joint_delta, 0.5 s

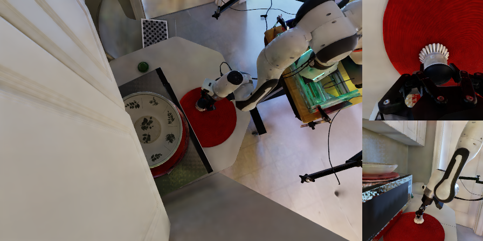R joints -3 43 2 -122 11 186 -12, 623 -29 61, 34 -1 -94, 3 100 0, 55. Camera 842 193 1249, -5 -14 -99, -94 35 0

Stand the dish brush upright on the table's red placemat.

R500500499500497501502513
